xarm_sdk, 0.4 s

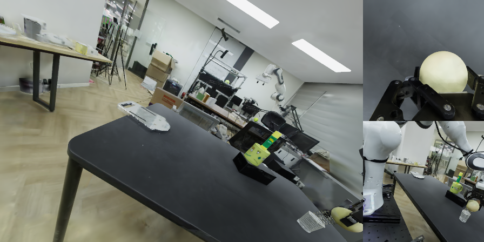R 552 -248 138, 0 -1 -100, -64 77 0, 72. Camera 120 479 306, 93 2 -36, 20 -85 48
arm.set_servo_cartesian([551.8, -248.1, 138.2, -179.7, -0.4, -140.4])
arm.set_gripper_position(724)

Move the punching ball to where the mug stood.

arm.set_servo_cartesian([551.8, -240.0, 163.2, -179.8, -0.3, -140.5])
arm.set_gripper_position(258)
